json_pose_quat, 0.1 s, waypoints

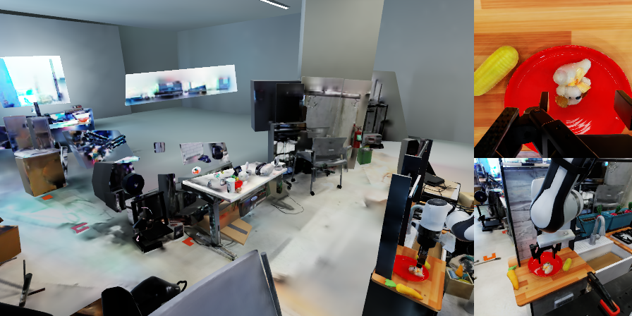R 576 188 83, 0 -1 -100, -4 100 -1, 69. Camera 553 1550 992, 65 -69 -33, -73 -69 0
{"arm": {"position": [0.576, 0.188, 0.083], "rotation": [0.000, 0.019, -1.000, 0.003], "gripper": 0.069}}

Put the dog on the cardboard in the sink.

{"arm": {"position": [0.579, 0.185, 0.049], "rotation": [0.000, 0.020, -1.000, 0.001]}}
